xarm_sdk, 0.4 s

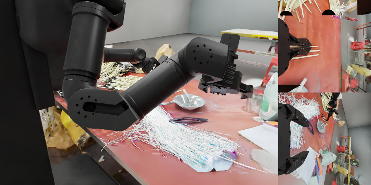R 372 -438 231, 74 34 -58, 41 -91 -3, 108. L 671 71 19, 63 -1 -78, -1 -100 1, 5. Camera -306 -758 528, 60 69 -39, 75 -66 0
right.set_servo_cartesian([372.5, -437.6, 231.2, -177.5, -54.4, 21.9])
right.set_gripper_position(850)
left.set_servo_cartesian([671.4, 70.6, 19.3, 179.6, -38.8, -0.1])
left.set_gripper_position(39)

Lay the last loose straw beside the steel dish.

left.set_servo_cartesian([672.7, 71.2, 21.6, 179.5, -38.9, 0.0])
left.set_gripper_position(181)
